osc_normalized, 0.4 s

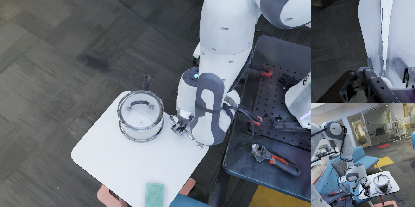R 360 141 17, -1 -1 -100, 47 88 -1, 41. Camera 313 594 974, 17 -47 -87, -94 -34 0

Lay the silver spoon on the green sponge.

[0.000, 0.000, 0.004, 0.000, 0.000, 0.000, 0.09]
